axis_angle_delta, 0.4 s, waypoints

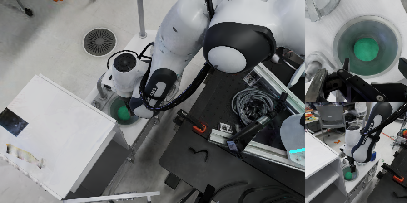R 581 173 76, 4 7 -100, -86 52 0, 83. Camera 283 408 1081, 20 -29 -94, -82 -57 0

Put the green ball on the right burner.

position: 1.4 1.8 -10.7; rotation: 0.86 -0.49 0.17 2.6; gripper: 8.3
